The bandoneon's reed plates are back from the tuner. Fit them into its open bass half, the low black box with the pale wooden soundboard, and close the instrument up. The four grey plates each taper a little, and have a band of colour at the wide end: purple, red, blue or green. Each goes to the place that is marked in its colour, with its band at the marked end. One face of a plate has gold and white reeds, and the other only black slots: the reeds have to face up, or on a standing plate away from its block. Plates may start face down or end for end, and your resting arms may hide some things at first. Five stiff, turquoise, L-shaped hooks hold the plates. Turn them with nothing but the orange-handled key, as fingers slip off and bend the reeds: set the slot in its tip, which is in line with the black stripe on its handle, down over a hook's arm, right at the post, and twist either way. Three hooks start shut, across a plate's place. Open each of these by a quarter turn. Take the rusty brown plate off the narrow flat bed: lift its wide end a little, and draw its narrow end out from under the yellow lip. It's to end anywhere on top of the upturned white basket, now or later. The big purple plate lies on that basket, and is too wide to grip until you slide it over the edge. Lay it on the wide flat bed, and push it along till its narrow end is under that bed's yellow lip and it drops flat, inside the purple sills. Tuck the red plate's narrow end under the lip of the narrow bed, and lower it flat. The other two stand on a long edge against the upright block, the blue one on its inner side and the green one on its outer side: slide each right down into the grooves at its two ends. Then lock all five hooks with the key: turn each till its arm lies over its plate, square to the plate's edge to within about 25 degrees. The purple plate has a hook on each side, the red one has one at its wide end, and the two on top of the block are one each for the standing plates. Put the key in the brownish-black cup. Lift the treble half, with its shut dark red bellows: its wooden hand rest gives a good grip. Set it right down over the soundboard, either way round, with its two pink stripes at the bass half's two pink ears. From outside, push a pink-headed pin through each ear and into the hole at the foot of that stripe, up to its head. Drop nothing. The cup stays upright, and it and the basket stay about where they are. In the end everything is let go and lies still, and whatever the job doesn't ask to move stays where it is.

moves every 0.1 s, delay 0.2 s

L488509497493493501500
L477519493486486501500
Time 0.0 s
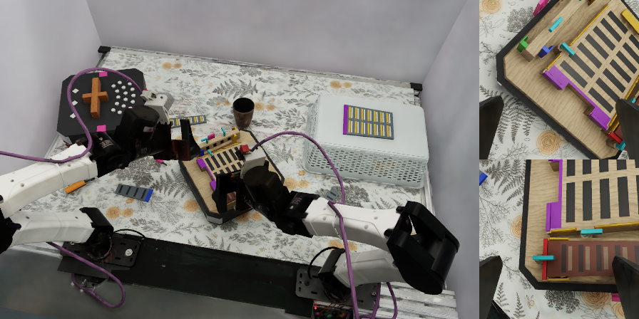C555 R495714381447546571585523548091 L467704405547556568588465468092

L458525492480476501491
L443527493477467500491
L431526494477458498486
L426528491476453498492
L428528487476449497486
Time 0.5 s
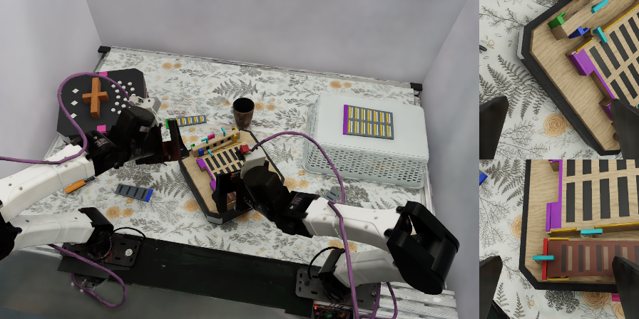C555 R495714381447546571585523548091 L452710404527570565591460505079

L430528485476448497491
L435527484478447497486
L438525484479446497492
L443523485481446497487
L445522487481446497492
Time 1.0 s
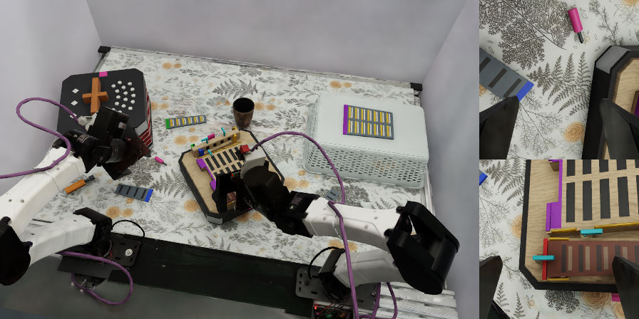C555 R495714381447546571585523548091 L428718402495585552564463567060

L448519489482446498488
L451516491483447498493
L452510494484448500494
L452506498486448501500
L453502499487451502500
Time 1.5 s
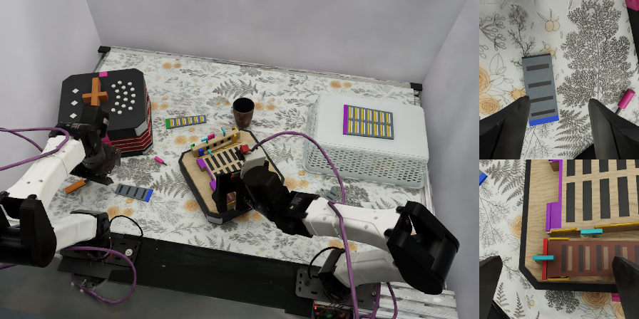C555 R495714381447546571585523548091 L411727399476595521511481598047

L455502498487455503500
L459501496488462503500
L463499496488467503500
L468498495490474503500
L472497495490479503500
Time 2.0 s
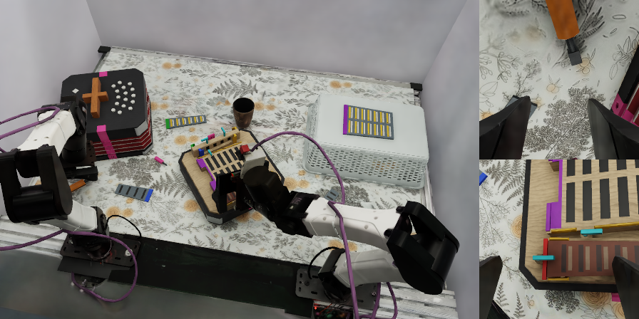C555 R495714381447546571585523548091 L394730402474596492455496589046

L479497492492484503500
L484496491492488503500
L490496490493492503500
L493495490494495502500
L494495490495497502500
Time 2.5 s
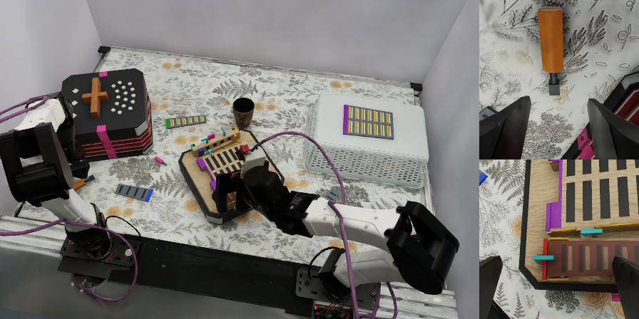C555 R495714381447546571585523548091 L388730403476596483440499580046

L495495490495498502500
L495495491495499502500
L496495491495499502500
L496495492495499502500
L497497493496499501500
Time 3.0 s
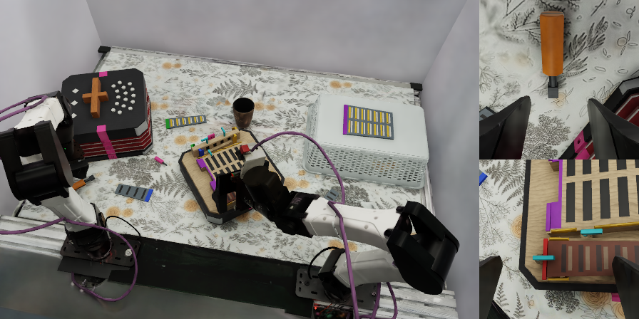C555 R495714381447546571585523548091 L387730402475595481439500579046

L498499495
L499500497
hold
hold
hold
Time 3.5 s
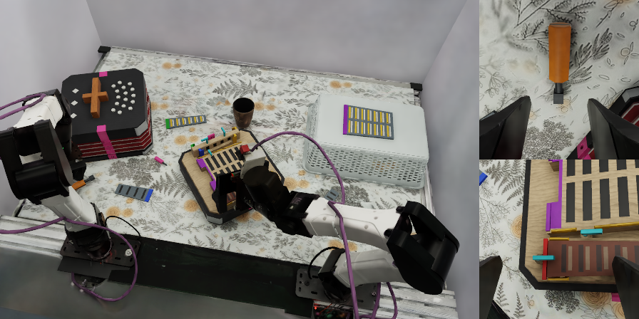C555 R495714381447546571585523548091 L386729400475594477438502578046

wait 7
L502509502501502500500
L503517502
L504525502
L504529498499503500500
L503526498
L503521500
